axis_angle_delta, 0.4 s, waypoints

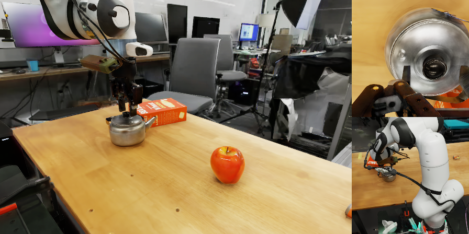R 494 233 101, 2 0 -100, -3 100 0, 52. Camera 140 -332 338, 66 66 -36, 71 -71 2

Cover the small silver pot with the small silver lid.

position: -0.3 -0.2 8.5; rotation: -0.97 -0.15 -0.20 0.2; gripper: 8.3
